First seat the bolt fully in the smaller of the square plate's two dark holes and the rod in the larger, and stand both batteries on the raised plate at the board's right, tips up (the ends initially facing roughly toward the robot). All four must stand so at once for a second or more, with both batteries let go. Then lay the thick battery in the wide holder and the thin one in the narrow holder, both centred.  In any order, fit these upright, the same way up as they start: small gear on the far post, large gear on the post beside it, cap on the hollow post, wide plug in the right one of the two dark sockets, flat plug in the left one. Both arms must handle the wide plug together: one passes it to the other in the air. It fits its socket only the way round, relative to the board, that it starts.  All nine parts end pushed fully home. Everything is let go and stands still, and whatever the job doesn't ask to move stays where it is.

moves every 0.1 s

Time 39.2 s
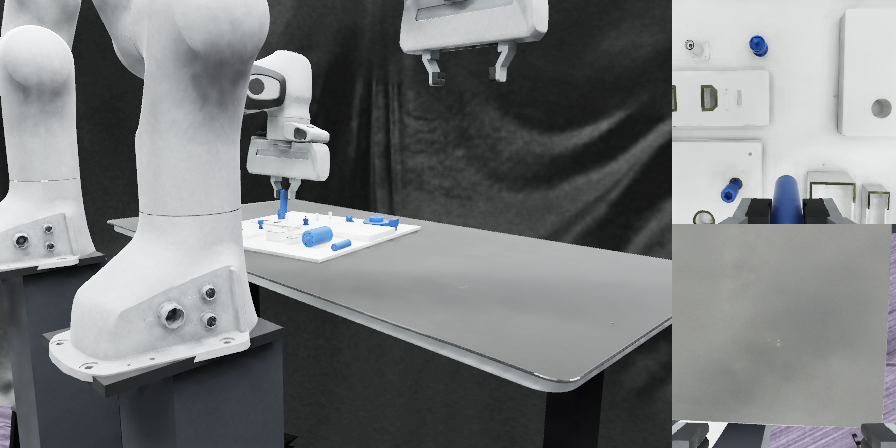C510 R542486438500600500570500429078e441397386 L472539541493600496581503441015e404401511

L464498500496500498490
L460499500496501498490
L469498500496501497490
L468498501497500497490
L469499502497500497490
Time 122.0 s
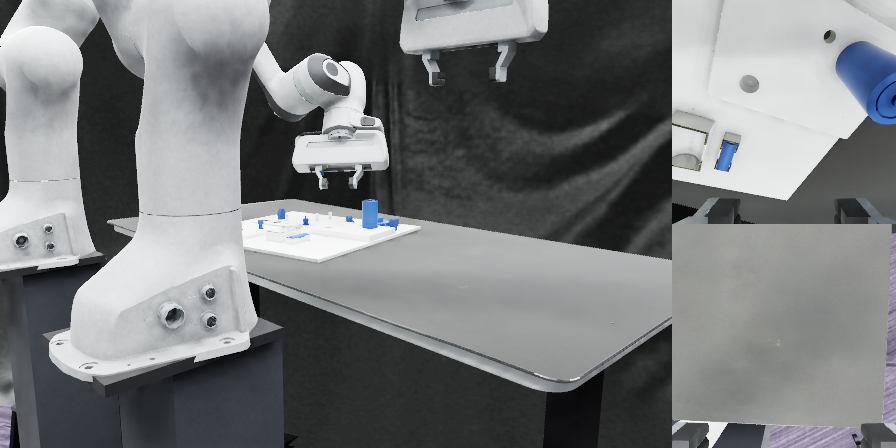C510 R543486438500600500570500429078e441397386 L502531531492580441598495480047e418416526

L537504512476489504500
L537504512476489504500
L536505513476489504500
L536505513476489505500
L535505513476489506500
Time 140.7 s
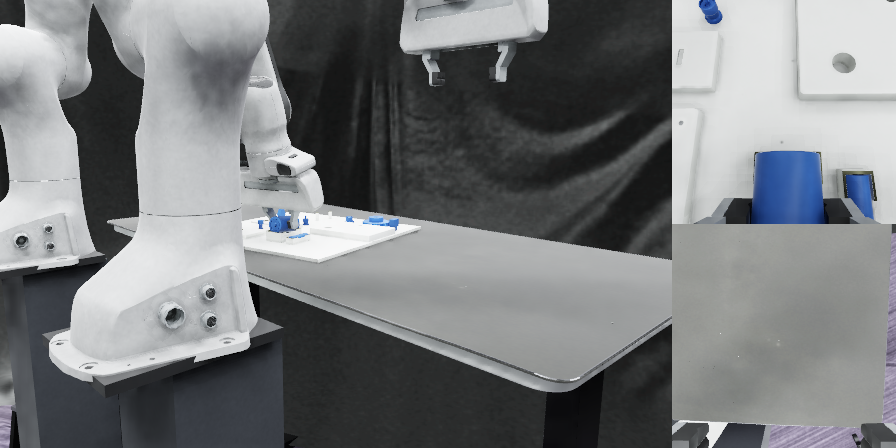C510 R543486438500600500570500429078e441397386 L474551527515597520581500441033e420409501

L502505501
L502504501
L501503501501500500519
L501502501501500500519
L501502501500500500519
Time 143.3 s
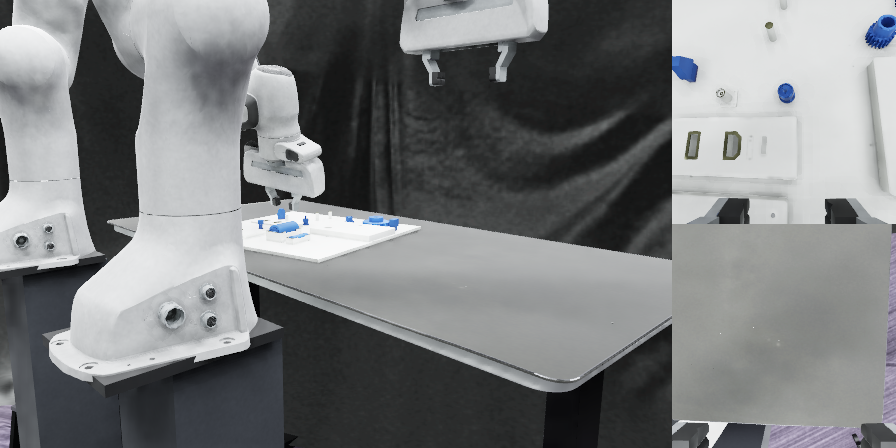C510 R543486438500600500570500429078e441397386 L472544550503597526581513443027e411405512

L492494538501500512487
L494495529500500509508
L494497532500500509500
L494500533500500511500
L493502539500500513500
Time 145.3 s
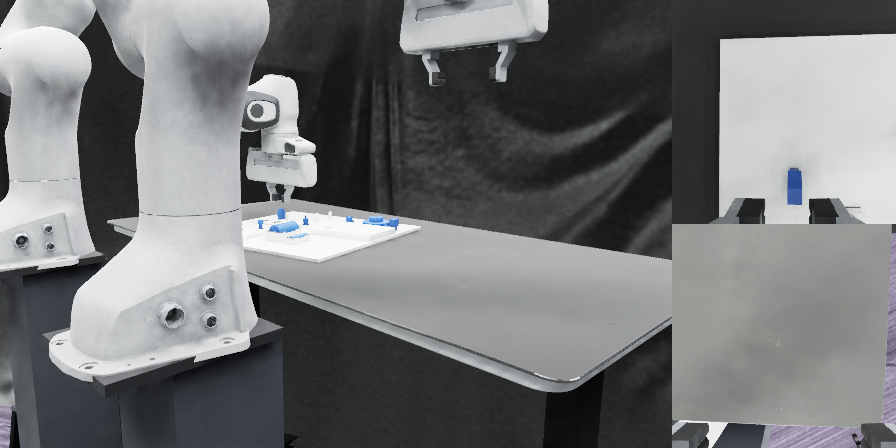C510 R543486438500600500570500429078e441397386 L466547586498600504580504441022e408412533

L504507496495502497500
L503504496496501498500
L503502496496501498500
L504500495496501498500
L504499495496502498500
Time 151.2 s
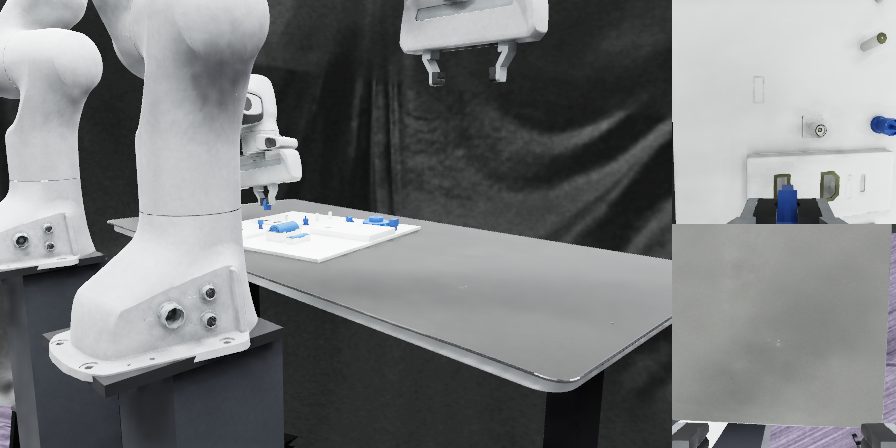C510 R543486438500600500570500429078e441397386 L460547570510598484580483443009e399408533

L496509492
L498510493
L498511494499500497492
L499512494
L499512495
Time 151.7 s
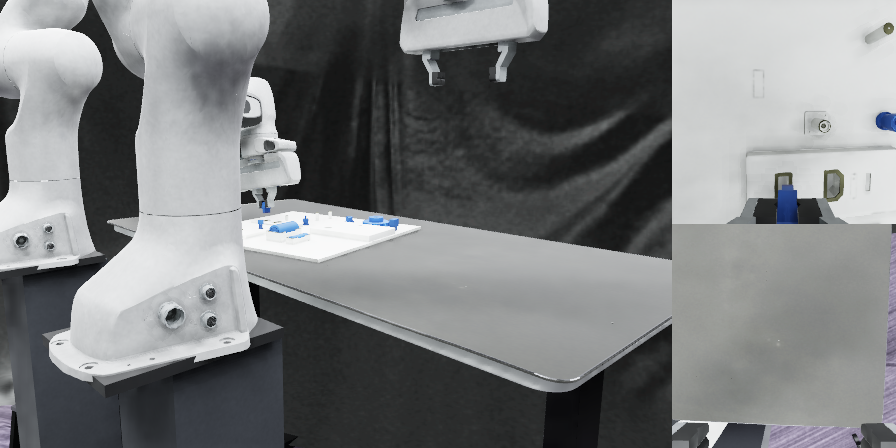C510 R542486438500600500570500429078e441397386 L460548570510598484580483443009e399408533

L499510495
L499509495
L499508496
L499507496
L499507496
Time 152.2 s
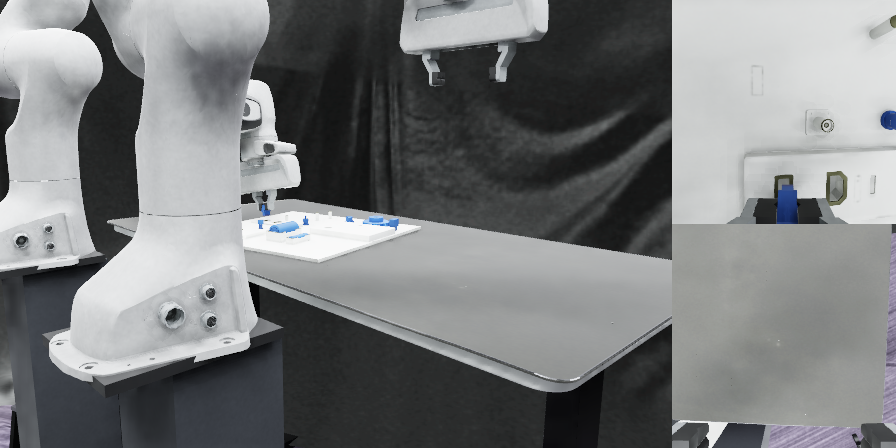C510 R542486438500600500570500429078e441397386 L459550569510598484580482443009e399409534

L499506496
L499506496
L499506496
L499506497
L499505496
L499504496
L500501497
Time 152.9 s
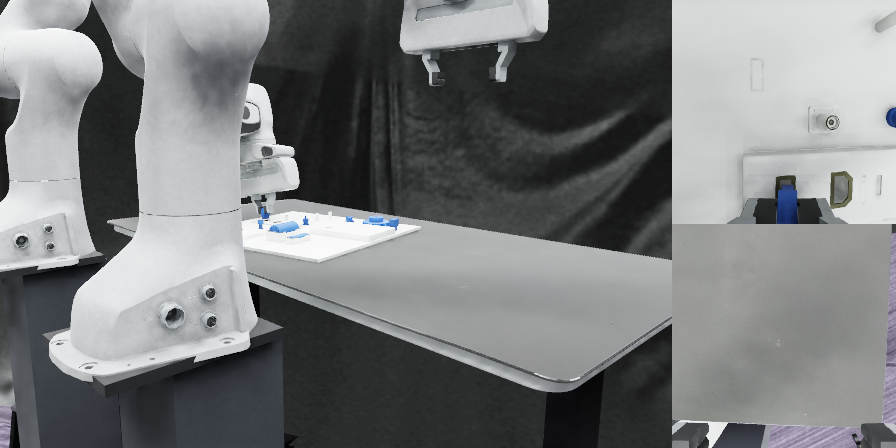C510 R542486438500600500570500429078e441397386 L459551569512598484580481443009e400410535

hold
L501498500
L501498500
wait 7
L500499500
L500500500501500500492
hold
L500501500
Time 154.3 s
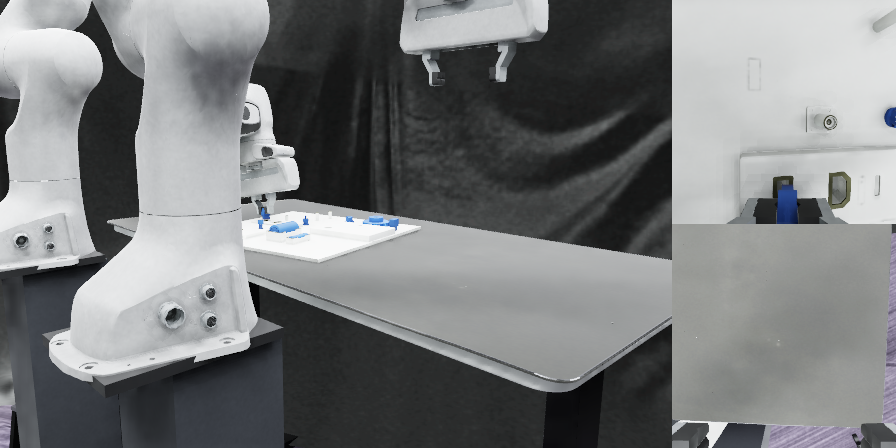C510 R542486438500600500570500429078e441397386 L459551569513598484580480443009e400410535

L499502500
L499503499
L499503499
L499504499
L499504499
L499504499
L499504499
L499504499
L498504499
L498504500
L498504500
L499503501
L500502501
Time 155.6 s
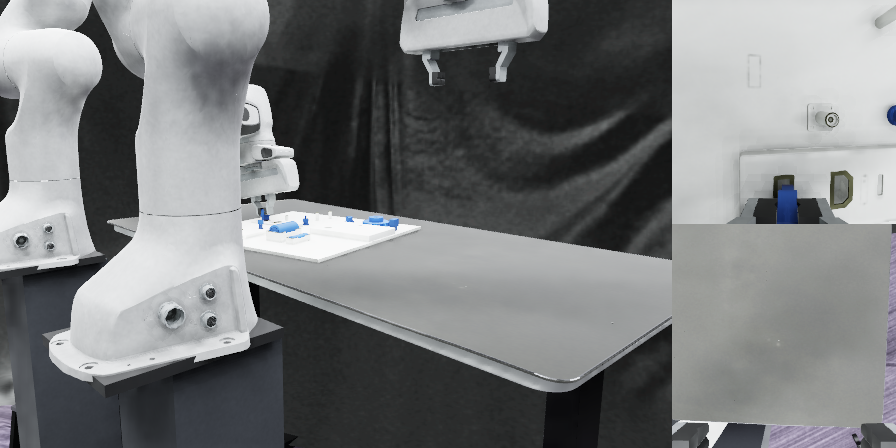C510 R542486438500600500570500429078e441397386 L459552568512598484580481443009e400410535

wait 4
L501500502
L501500503
L500500503
L500500504
L500500505
L500500505
L501501505
L501502504
L501502503
L501502503
L501502503
L501502503
L501502503
L501502503
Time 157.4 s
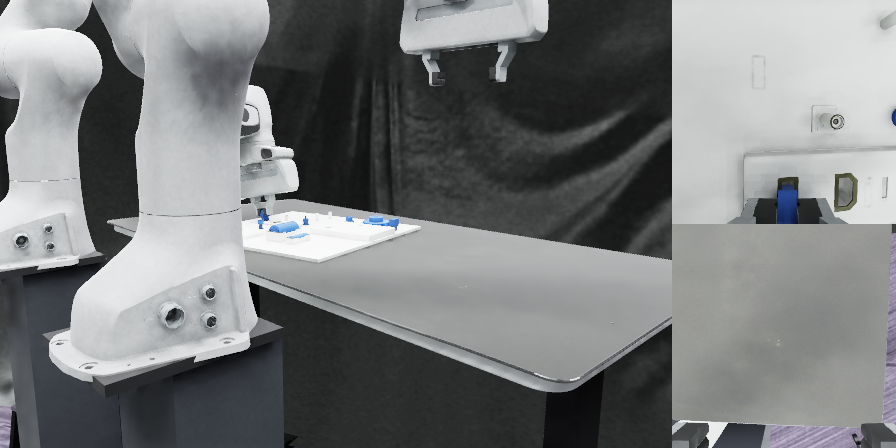C510 R542486438500600500570500429078e441397386 L459552569512598485580481443009e400410536

L501502502
L501502502
hold
hold
hold
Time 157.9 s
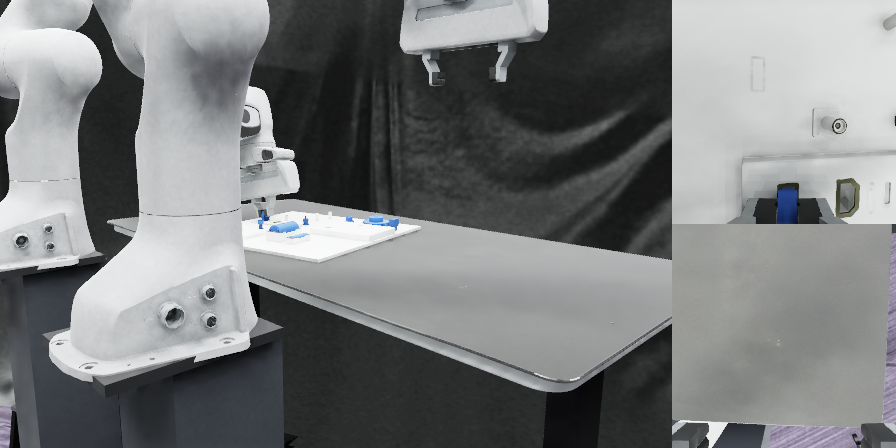C510 R542486438500600500570500429078e441397386 L459553569512598484580481443009e401411536

hold
hold
hold
hold
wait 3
L500499500502500501492
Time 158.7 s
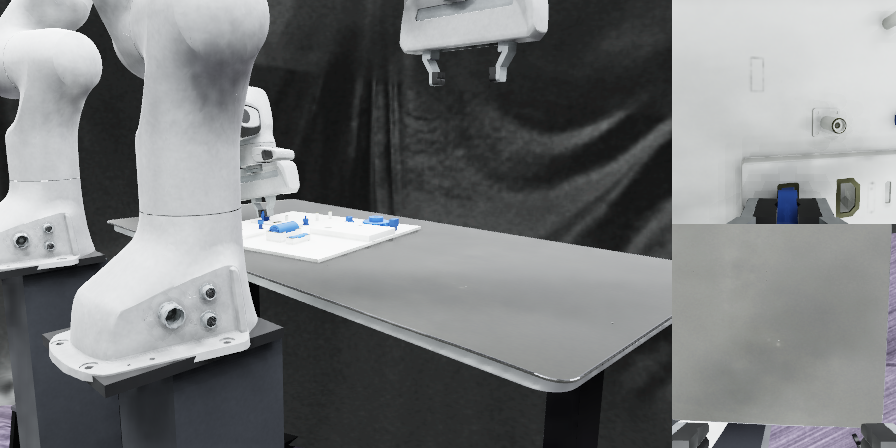C510 R542486438500600500570500429078e441397386 L459553569512598484580481443009e401411536

L500499499503500502492
L501499499505499503492
L501499499507499504492
L501499499508499504492
L501499499509499504492
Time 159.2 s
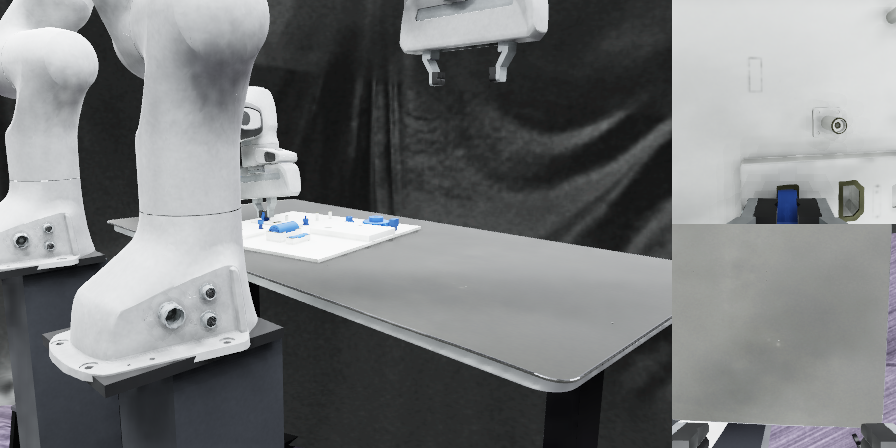C510 R542486438500600500570500429078e441397386 L459554569507599489580488441009e404411534

L500499499510499504492
L500498499510498504492
L500497499509498503492
L500497499508498502492
L500497499506498500492
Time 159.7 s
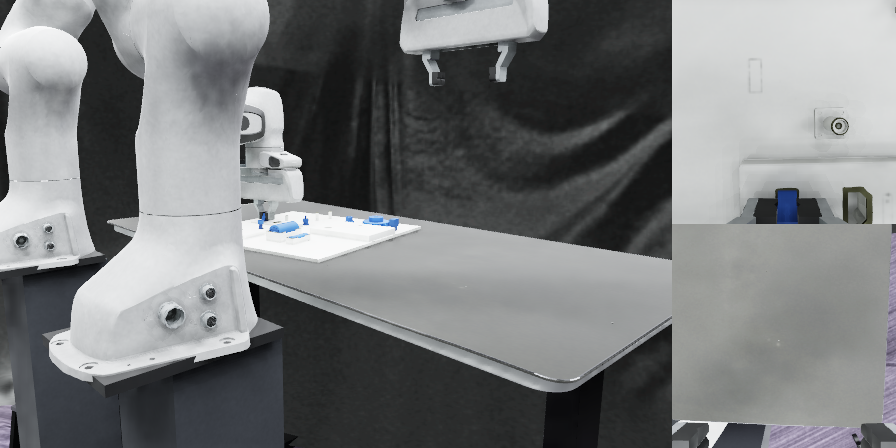C510 R542486438500600500570500429078e441397386 L460555569500600498580498440009e409411529

L500498499504498499492
L500498499503498498492
L500499499502498498492
L500499499502498498492
L500500499502498498492
L500500499502498498492
L500500499502498498492
L500500499502498498492
L500500499501498498492
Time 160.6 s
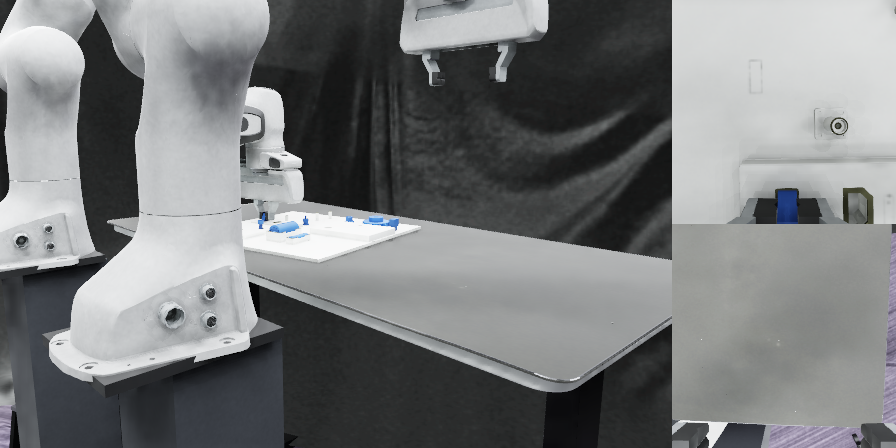C510 R542486438500600500570500429078e441397386 L460555569500600500580500440009e410411528

L500500499501498498516
L500500499501498498516
L500500499501498498515
L499501497
L498501495
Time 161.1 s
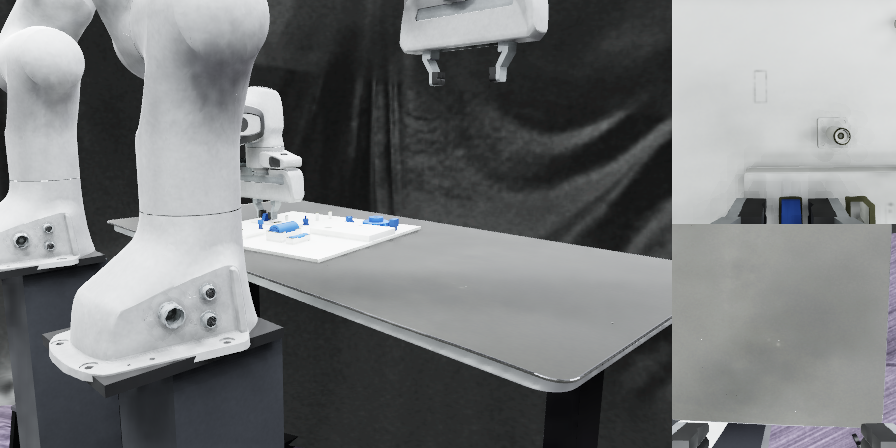C510 R542486438500600500570500429078e441397386 L460554570501600502580500440021e410411528

L498502494
L498501494
L498501494
L499500495
L500499497
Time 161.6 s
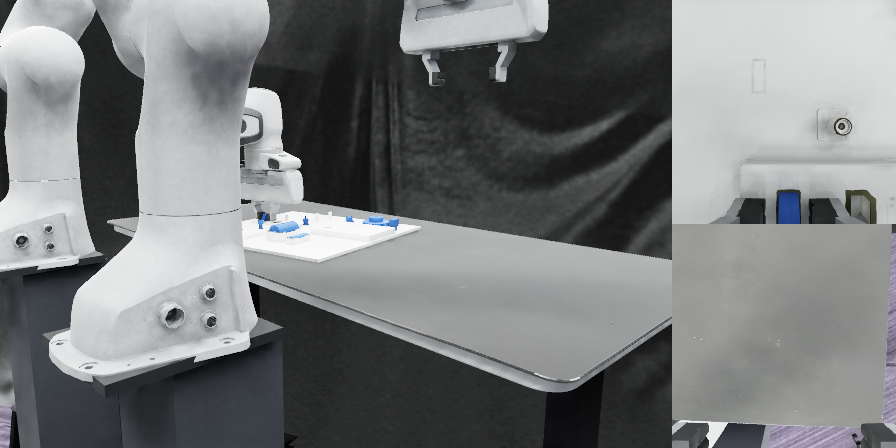C510 R542486438500600500570500429078e441397386 L459555569501600501581500441022e410411528

L500498499
L500498500
L500498501
L500498501
L500498501
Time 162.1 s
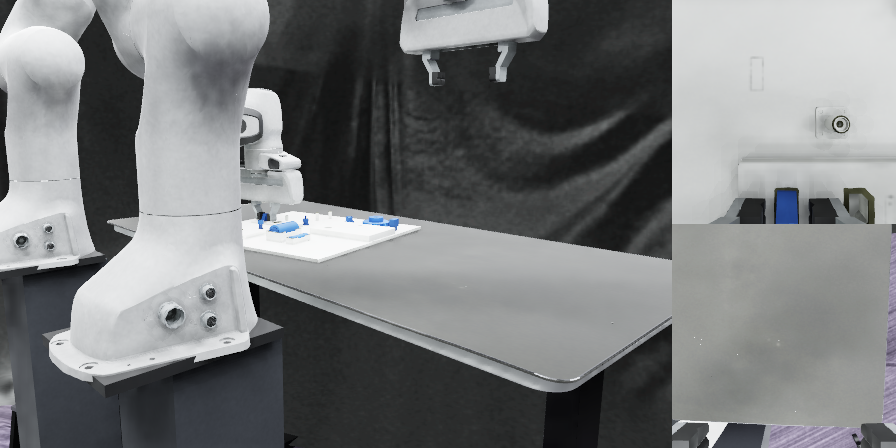C510 R542486438500600500570500429078e441397386 L459555568501600501581500441022e410411528

L500498500
L500498500
L500498500
L500498500
L500498500
L500498500
L500498500
R499505511500500501470 L500487500
R497511523500500501470 L500476500
R495517536500500501484 L492467502
R495523545500500500506 L482462503
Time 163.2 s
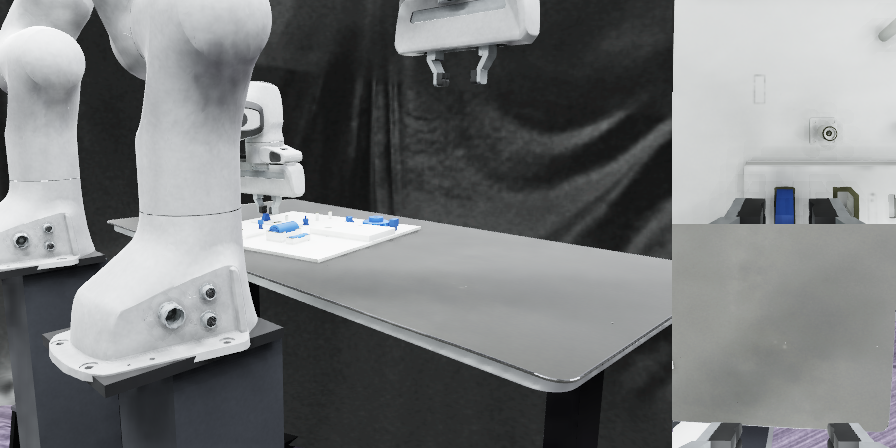C510 R541487443500600500571500429046e442396387 L460550570502600502581499441022e407408526

R497528550500499500500 L473460504
R499526539 L475470502
R500527538 L471473503
R501526540 L468476503
R501526546500500501500 L465475504
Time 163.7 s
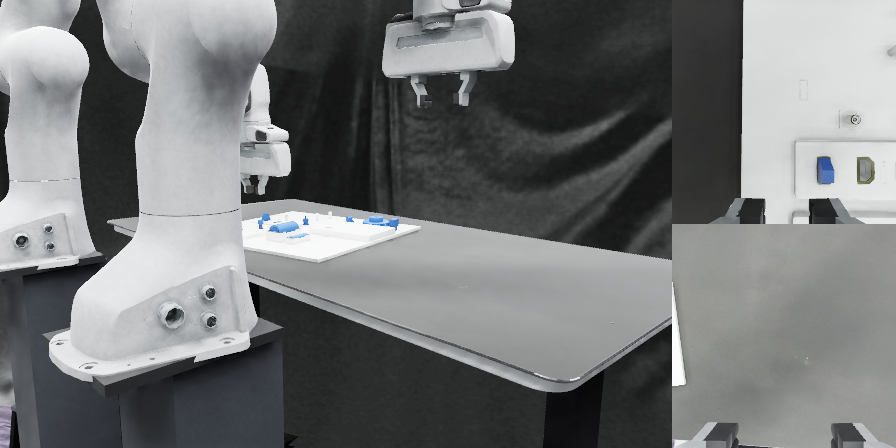C510 R538493455500600500572500431047e449394391 L453540573502600503581500441022e398402521

R501522541 L470479503
R502523543 L469477504
R502524545500500501500 L468476504
R502526549 L464474506
R502524543500500500500 L469477504497500501500
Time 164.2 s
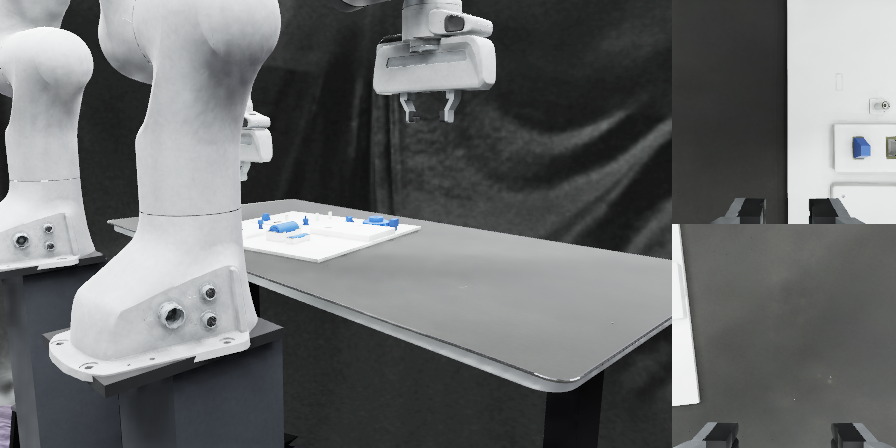C510 R536499470500600500573500432047e457393400 L440531577501600503581501441022e389397515

R502525544 L470477504
R501526546500500501500 L471478503
R500528550501499501500 L470478504
R501525543 L474482503
R501527545 L481493500
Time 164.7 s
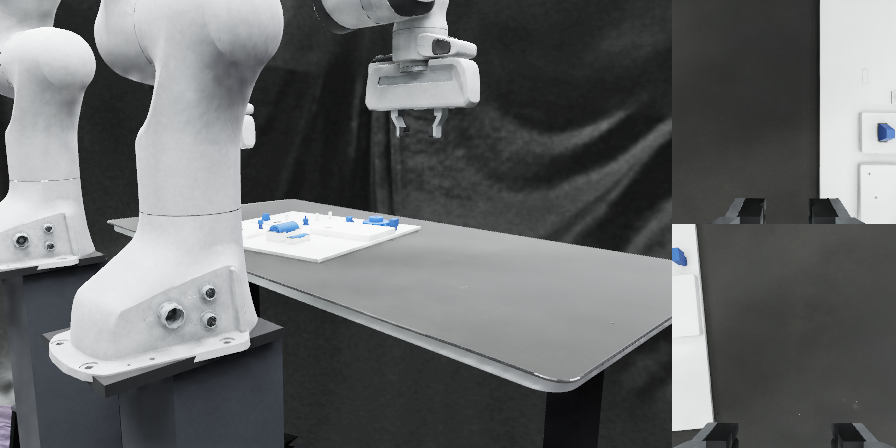C510 R534505484501600500575499434047e464393410 L431524580500600502581501442022e382395509

R500527546 L488504498
R499528550500500501500 L492513496
R499525544 L495514497
R499527546 L497512500
R500528547501500501500 L498510502
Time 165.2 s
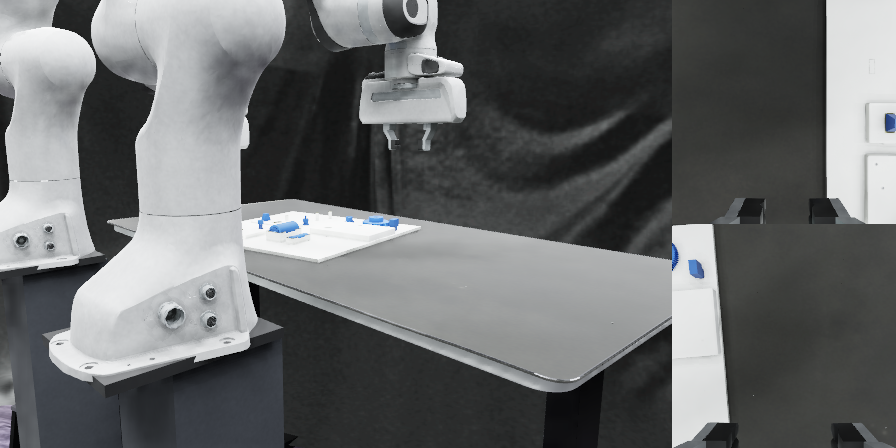C510 R532511497500600499576499435047e471395420 L428525579500600502581501441022e381395508

R500530550 L499509503
R500527543501499501500 L500509503
R500528544 L500509502
R500529546 L500508502
R499530550501499500500 L501507501
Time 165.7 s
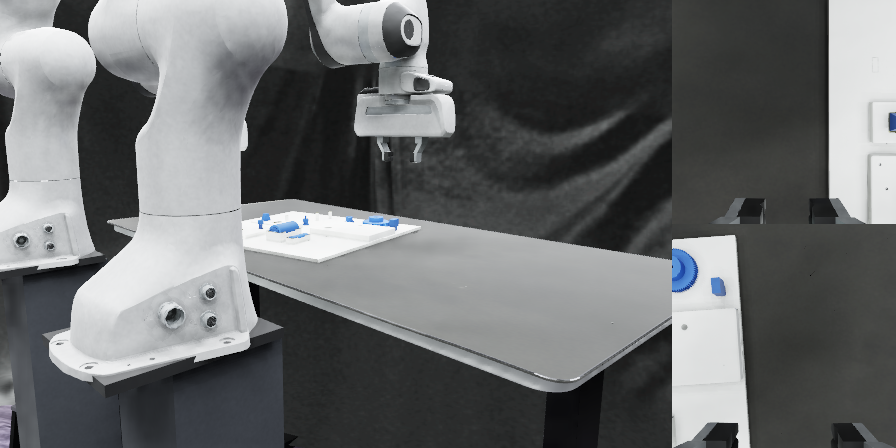C510 R530517511500600500577500436047e477399430 L427527580500600501581500441022e382395509

R499527544 L503504501
R499529545 L504501501
R500530546 L504498501
R500531549500499499500 L504497501
R501528542 L503497502
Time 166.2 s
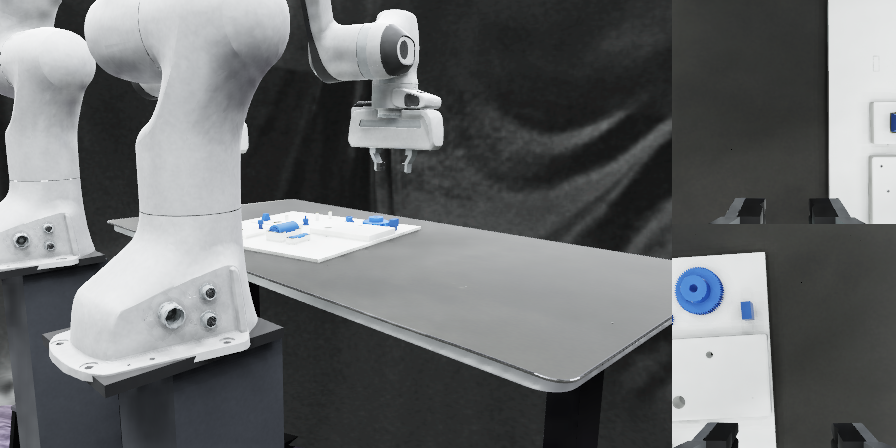C510 R528523525499600500577501437047e482405440 L428528580501600500581500441022e383395510

R500530544 L501498501
R500531545499498499500
R500532549
R500528542
R500529542499498499500
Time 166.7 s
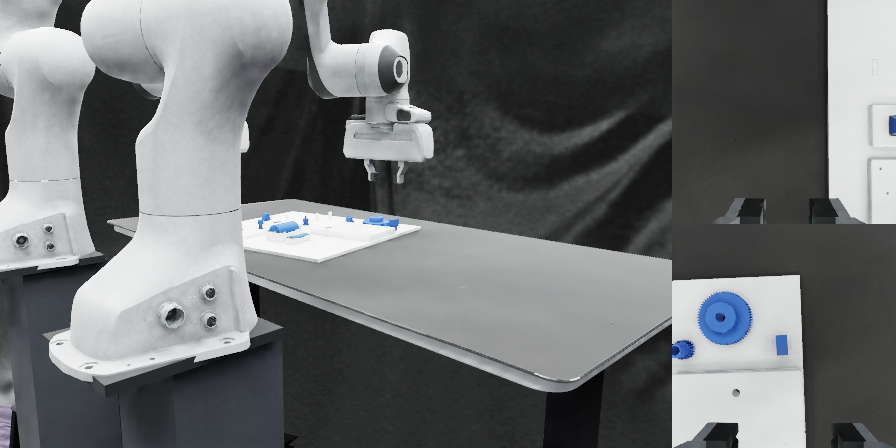C510 R526530540499600501579501438047e485413450 L428527580501600501581500441022e383395510

R499530543
R499531547
R499528540
R499529540499499500500
R500529536
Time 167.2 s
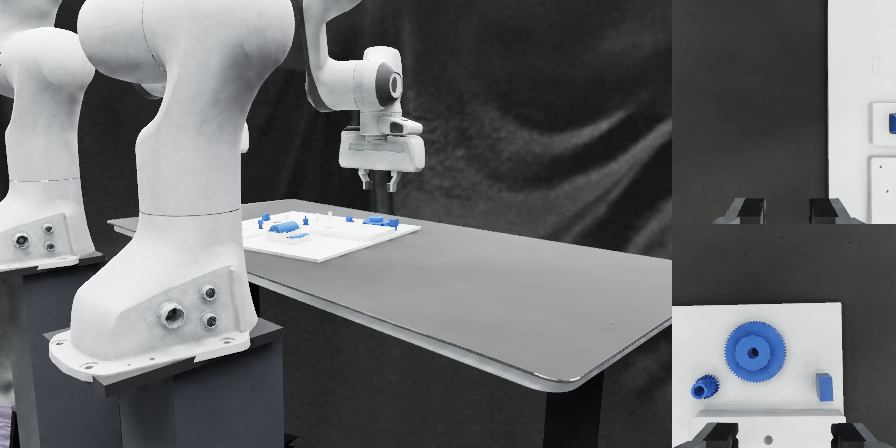C510 R524536553499600501580501440047e487421459 L428527580500600500581500441022e383395510

R501527534498499499500
R501526531
R502523526
R503524519
R504524512
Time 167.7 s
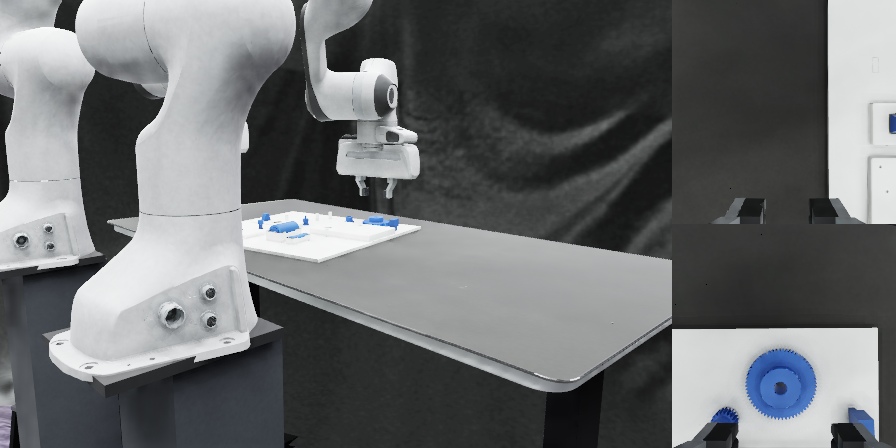C510 R523540562499600500580501441047e488429465 L428527580500600500581500441022e383395510

R504524507
R504523505
R503522505
R503522506
R503521506
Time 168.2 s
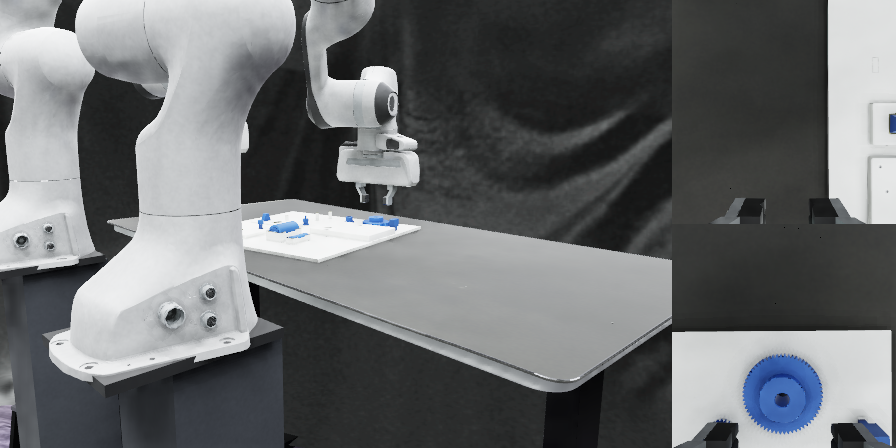C510 R523544562499600500580501441047e488431467 L428527580500600500581500441022e383395510

R503519505
R504516505
R504514504
R504513504
R504513504
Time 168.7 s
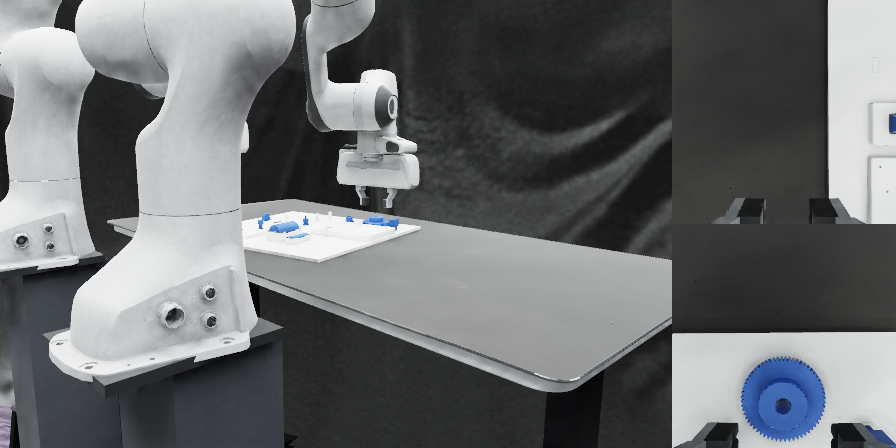C510 R523546563499600499580500441047e489433468 L428527580500600500581500441022e383395510

R503512504
R502509504
R501505503
hold
R500498500
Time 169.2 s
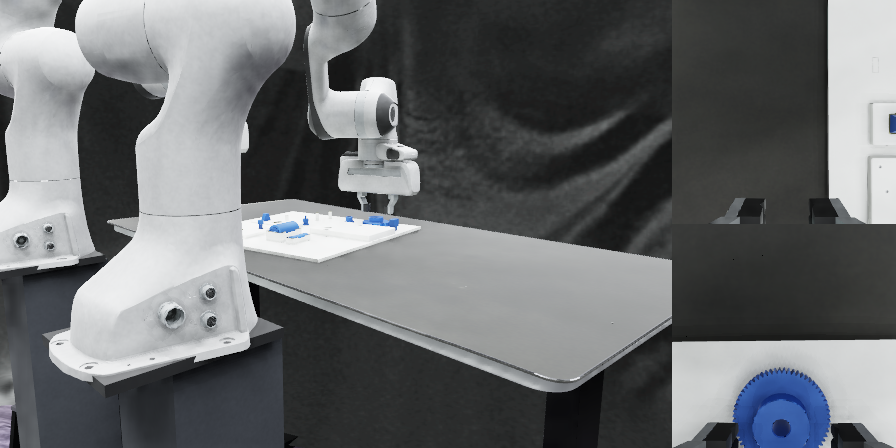C510 R524549564500600499580499440047e489436469 L428527580500600500581500441022e383395510

R499497499
R499497499
R499498498
R499498498
R499498498
R499498498
R499498498
R499498498
R498502498500499500500
R498506498
R497509497
R497512497
R498512498
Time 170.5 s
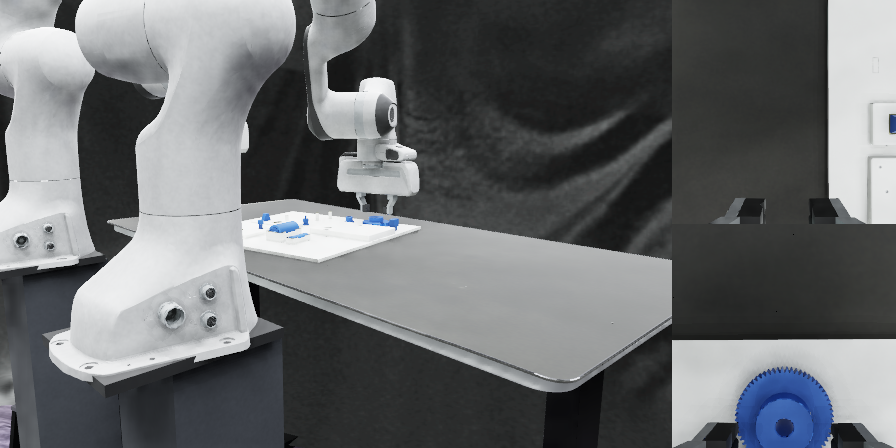C510 R523550564500600499581499441047e489436469 L428527580500600500581500441022e383395510

R499513499
R499514500
R500513500
R500513500
R500512501
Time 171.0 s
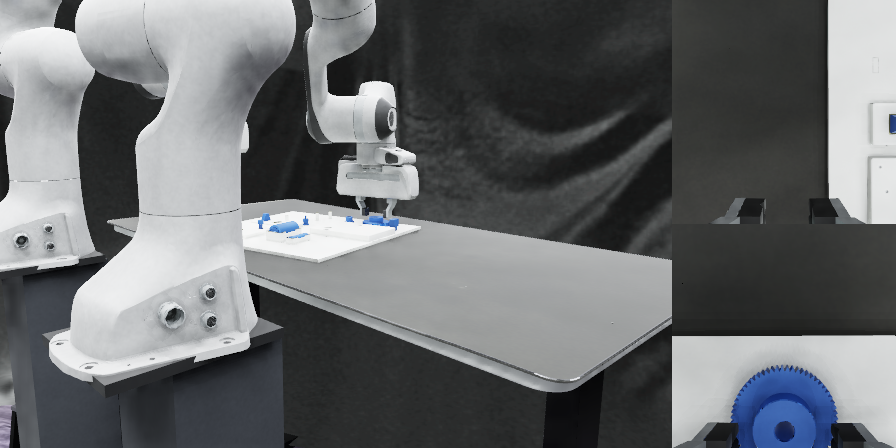C510 R523552563500600499581499441047e490437470 L428527580500600500581500441022e383395510

R500510501
R500509501
R500508501
R500507501
R500507501
R500507501
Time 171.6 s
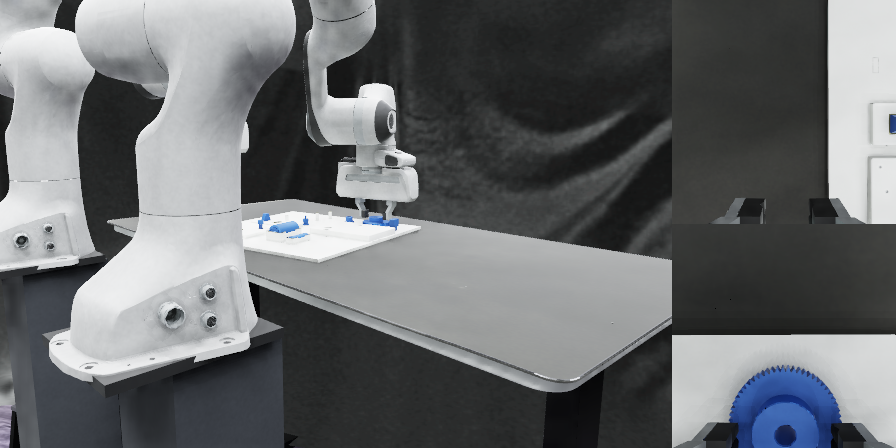C510 R523553563500600499581499441047e490437470 L428527580500600500581500441022e383395510

R501505501
R501503501
R502500502
R502499502
R502498502
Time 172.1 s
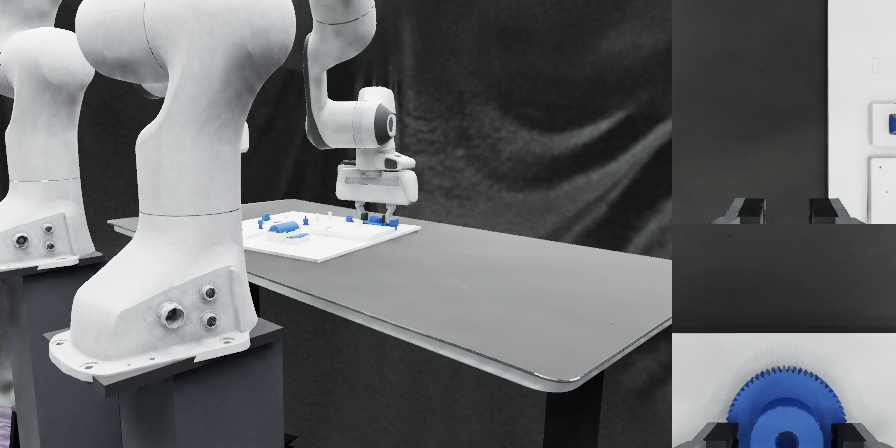C510 R522554563500600500581500441047e490438470 L428527580501600500581500441022e383395510

R502499501
hold
hold
hold
hold
R501500500500500500460
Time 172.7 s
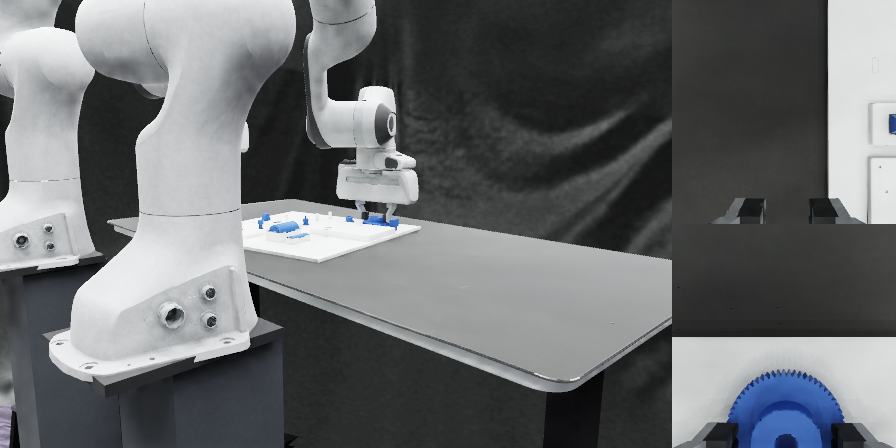C510 R523554564500600500581500441040e490438470 L428527580501600500581500441022e383395510

R500500500500500500460
R500500500500500500467
R500500500500500501468
R500500500500500500468
R500500500500500500468
R500489500
R500479500
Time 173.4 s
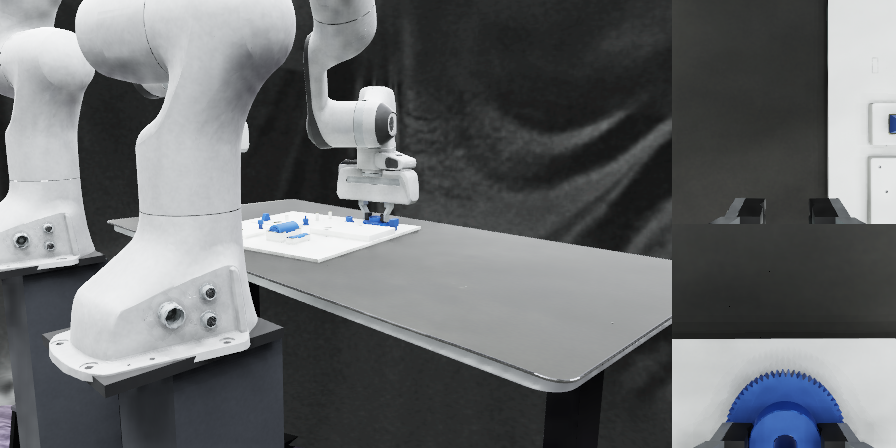C510 R523554564501600500581500441032e489438470 L428527580501600500581500441022e383395510

R487468505
R474460509
R460464514
R452472516
R450482516
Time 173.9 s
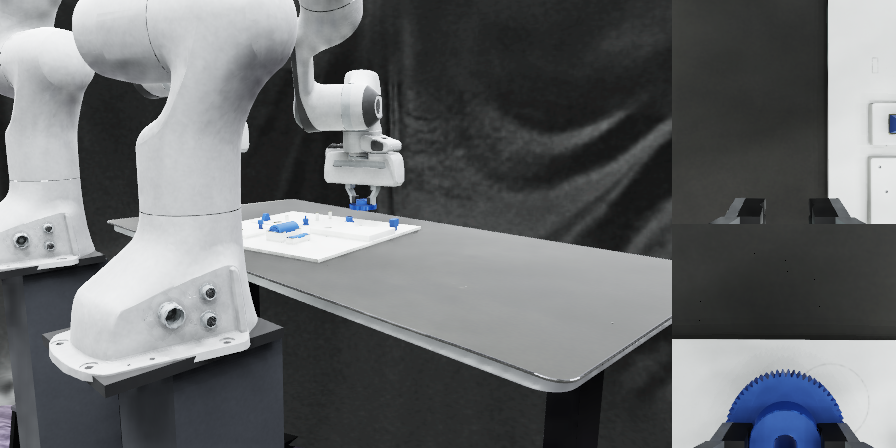C510 R514545570502600501581499442032e485435471 L428527580501600500581500441022e383395510

R452489515
R455492516
R457492516
R459494517
R463496517
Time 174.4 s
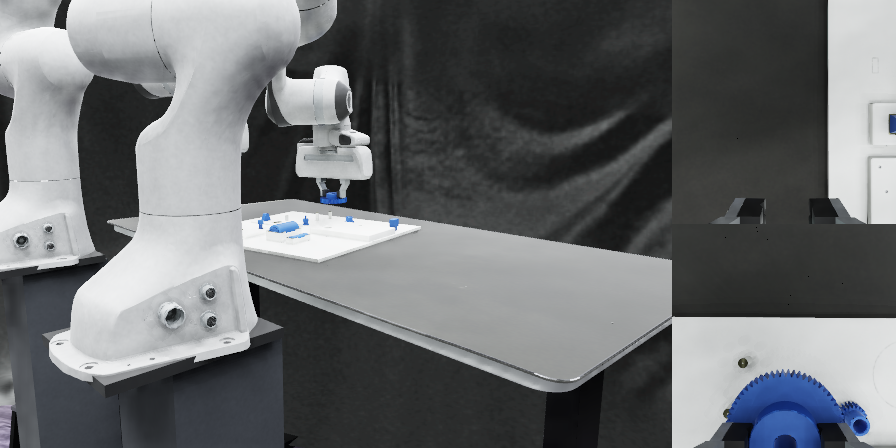C510 R497542576502600500581499442032e478435473 L428527580501600500581500441022e383395510

R468499515
R477500512
R486507507
R492511504
R496513502
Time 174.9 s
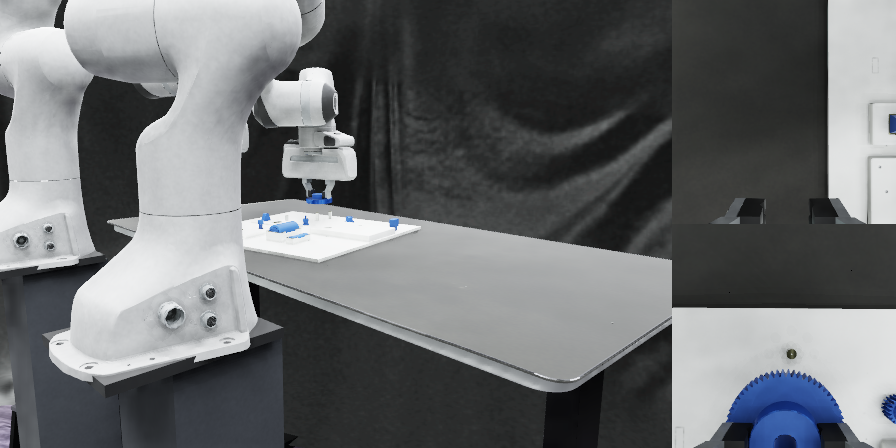C510 R490543580502600500581499442032e475437475 L428527580501600500581500441022e383395510

R497512502
R497510502
R497507503
R497506503
R497505503
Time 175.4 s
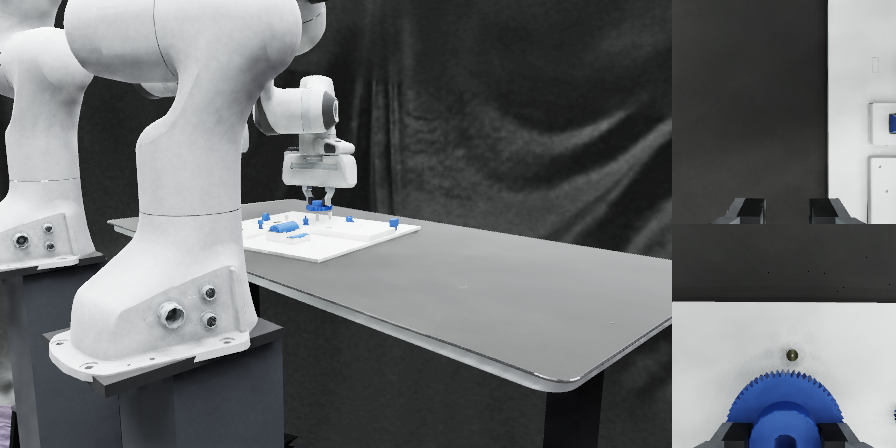C510 R490547580501600499581498442032e475440476 L428527580500600500581500441022e383395510

R497504503
R497503503
R497502503
R497502503
R497502503
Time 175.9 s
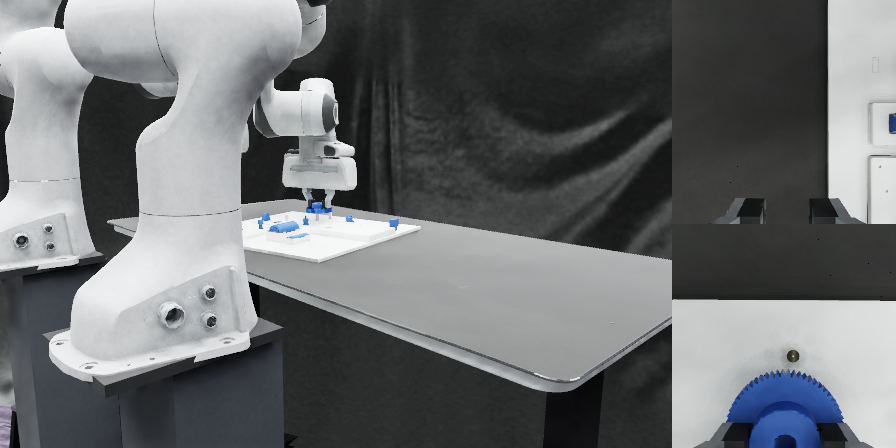C510 R490549580501600498581498441032e475441477 L428527580500600500581500441022e383395510

R497501503
R497501503
R497500503
R497500502
R497500502
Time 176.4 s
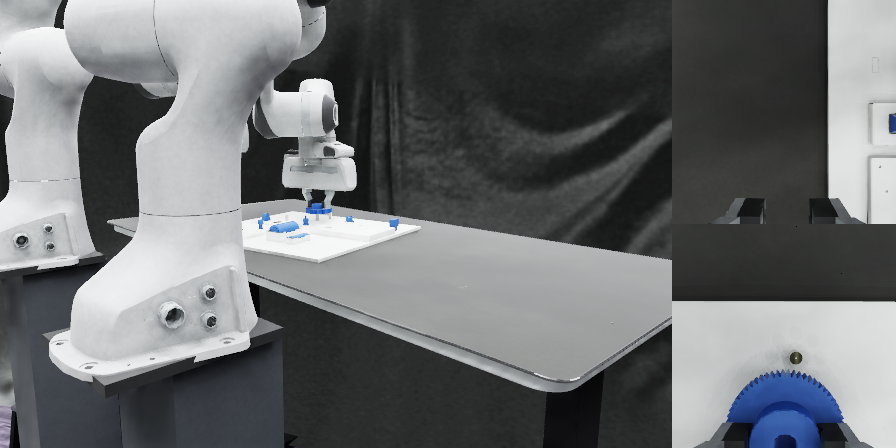C510 R489549580501600499581499441032e475441477 L428527580500600500581500441022e383395510

R498500501
hold
hold
hold
hold
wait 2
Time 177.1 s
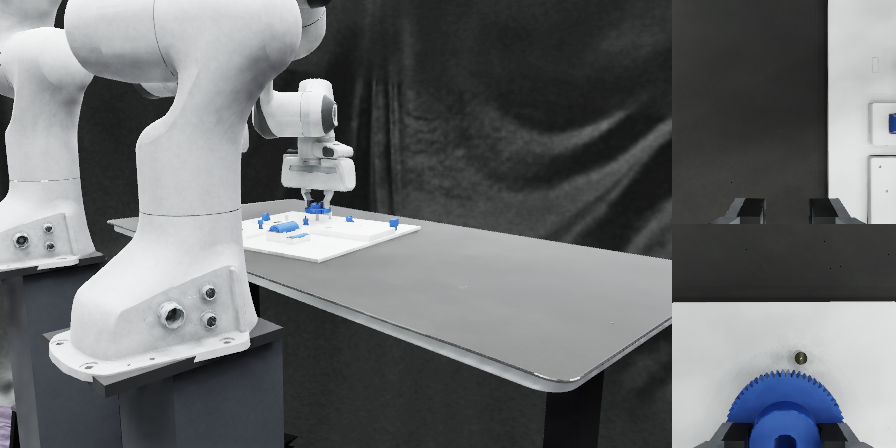C510 R489549581501600500581499441032e475441477 L428527580500600500581500441022e383395510

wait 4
R499499500
R499498501
R500499501
hold
R500500501
R500501501
R500502501
R500502501
R500503501
R500503501
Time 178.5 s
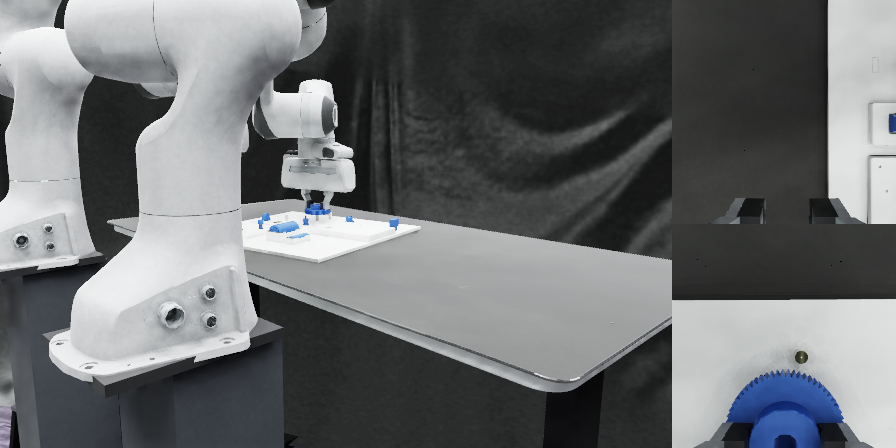C510 R489550580500600500581500441032e476441477 L428527580500600500581500441022e383395510

R500503501
R501503502
R501502502
R501501502
R501500502
